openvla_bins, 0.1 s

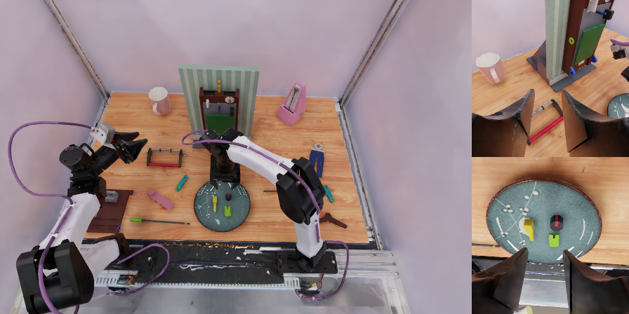R -40 101 889, -7 44 90, 100 3 6, 46. L -309 -63 798, 61 -69 38, 79 54 -29, 36. Camera 917, 2 -50 -86

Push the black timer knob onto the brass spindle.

128 129 130 128 128 128 139 128 128 128 128 128 128 107
